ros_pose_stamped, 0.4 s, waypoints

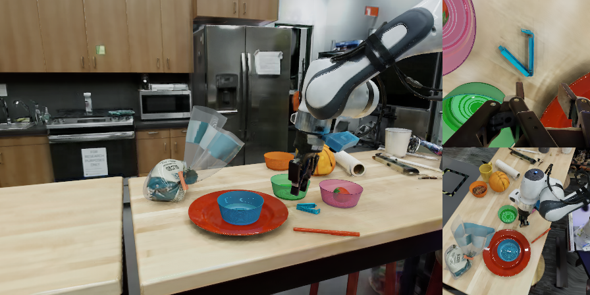R 435 27 61, 10 9 -99, -26 96 7, 44. Camera -63 645 373, 79 -57 -24, -59 -81 -1
pose: {position: {x: 0.4351, y: 0.0271, z: 0.0611}, orientation: {x: -0.127, y: 0.990, z: 0.040, w: 0.054}}
gripper: {position: 0.0436}

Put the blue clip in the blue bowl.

pose: {position: {x: 0.4250, y: 0.0055, z: 0.0421}, orientation: {x: -0.161, y: 0.984, z: 0.012, w: 0.069}}
gripper: {position: 0.0438}
